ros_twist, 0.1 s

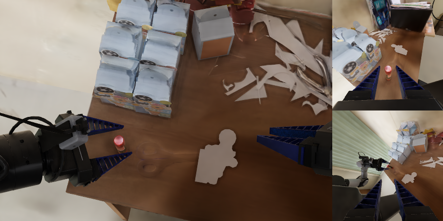R 341 -99 262, 15 85 -50, 56 -49 -66, 37. L 330 121 72, 46 -79 -41, -87 -50 0, 48. Camera 147 5 949, 28 6 -96, 20 -98 0

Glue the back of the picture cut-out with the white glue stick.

right_twist: {linear: {x: 0.000, y: 0.000, z: 0.000}, angular: {x: 0.00, y: 0.00, z: 0.00}}
right_gripper: {position: 0.036}
left_twist: {linear: {x: 0.001, y: 0.003, z: -0.002}, angular: {x: 0.04, y: 0.00, z: 0.01}}
left_gripper: {position: 0.005}
